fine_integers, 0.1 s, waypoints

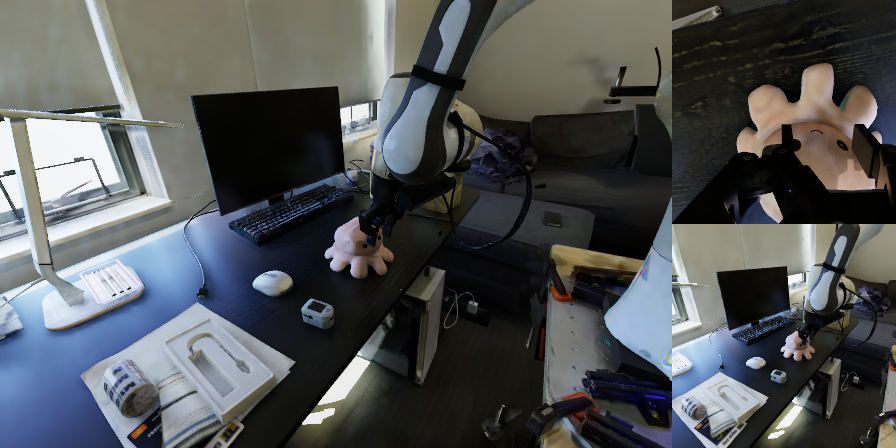R 479 -39 92, 19 -9 -98, 28 96 -4, 48. Camera 212 533 435, 50 -74 -44, -84 -54 -5
47903,-3861,9194,4170,29099,-986,4778

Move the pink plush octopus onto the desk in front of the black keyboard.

45905,-3043,13057,4484,29402,-431,4765
